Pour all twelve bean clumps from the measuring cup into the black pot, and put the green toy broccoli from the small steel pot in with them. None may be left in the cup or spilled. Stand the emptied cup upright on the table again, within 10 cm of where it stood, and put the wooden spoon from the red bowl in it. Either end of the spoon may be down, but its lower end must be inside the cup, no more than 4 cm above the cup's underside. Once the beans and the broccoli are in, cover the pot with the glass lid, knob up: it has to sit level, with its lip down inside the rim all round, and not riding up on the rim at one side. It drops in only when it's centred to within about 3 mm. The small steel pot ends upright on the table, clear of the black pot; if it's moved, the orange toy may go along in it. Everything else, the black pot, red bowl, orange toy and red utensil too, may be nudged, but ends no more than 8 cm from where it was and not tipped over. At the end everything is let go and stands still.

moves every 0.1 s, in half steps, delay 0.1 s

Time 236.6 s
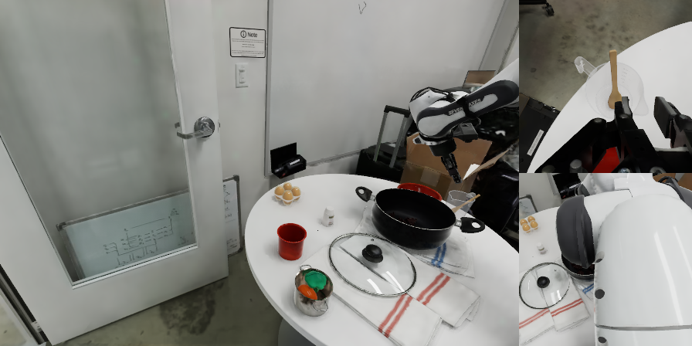C527 R684611455552581473450503413025e675504368

R417490424513530504500
R417490426513528504500
R417488426513528504500
R417486426513528504500
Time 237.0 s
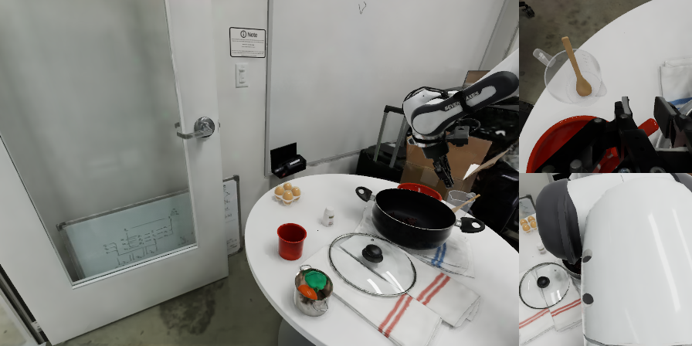C527 R671611447547583470439507421025e672497366

R415486424513530504500
R417486424513530504500
R417486424513530504500
R419486424513528504500
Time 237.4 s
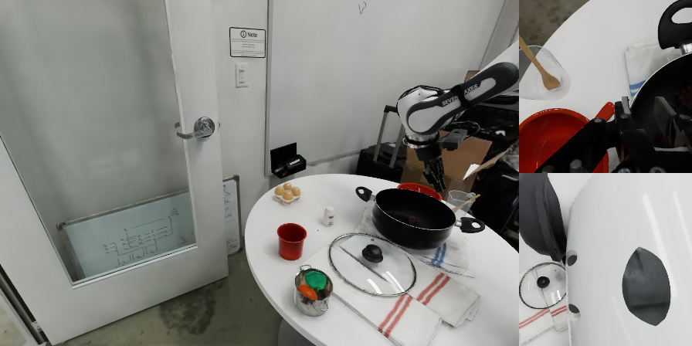C527 R658611440541586469429509431025e668491364

R419486424513528504500
R419486424514528502500
R419486424514528502500
R419486422512528502500
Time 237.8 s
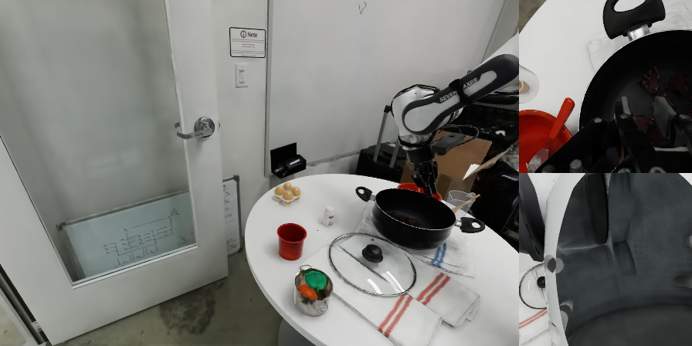C527 R646612432536588469420512441025e665486362

R419486422513530504500
R421486423513530504500
R423486423513530504500
R423486423512528502500
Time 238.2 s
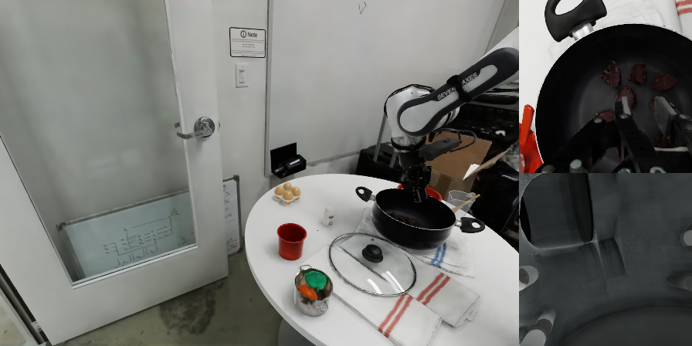C527 R632612425530590470412513454025e661482359

R423484421512528502500
R421484421512528502500
R423484421512528502500
R423486423512528502500
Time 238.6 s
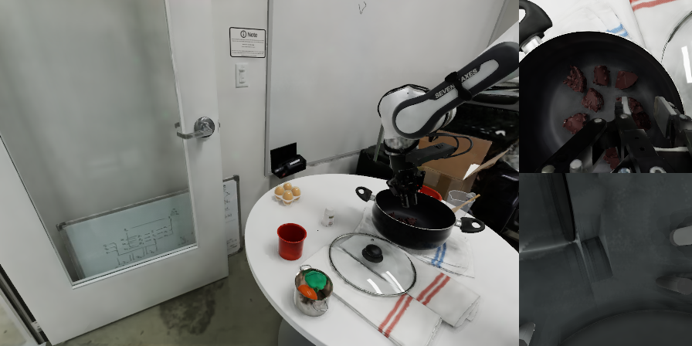C527 R619612417525593471407514466025e658479355

R425486423512528502500
R425486423512530502500
R427486422512530502500
R427486422513530504500
